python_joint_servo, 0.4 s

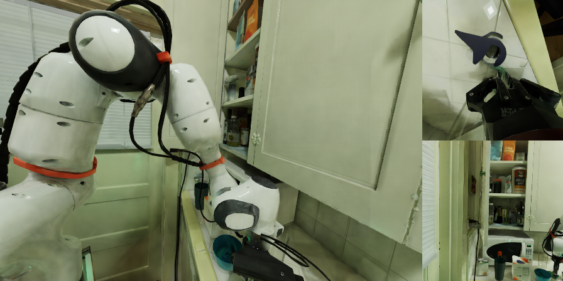R joints -31 15 -2 -139 9 155 -71, 415 -271 27, 3 2 -100, -49 87 1, 19. Camera 54 -409 515, 71 69 -13, 70 -71 7
arm.servo_j([-0.543, 0.267, -0.034, -2.422, 0.150, 2.713, -1.239])
arm.gripper.move(0.019)

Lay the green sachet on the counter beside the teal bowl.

arm.servo_j([-0.531, 0.255, -0.045, -2.423, 0.132, 2.702, -1.220])
